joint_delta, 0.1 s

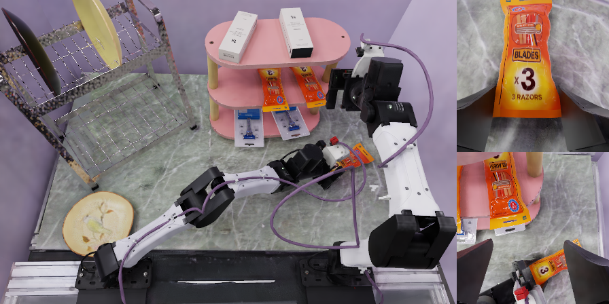R joints -4 79 80 -33 -3 -2, 402 -321 300, 86 0 -52, 1 -100 0, 87. L joints -63 161 131 10 3 1, 326 -346 30, 38 -86 -34, -92 -40 0, 72. Camera -176 11 958, 52 -2 -85, -2 -100 1

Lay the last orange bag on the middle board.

R500500500500500500501 L500473505481501499460
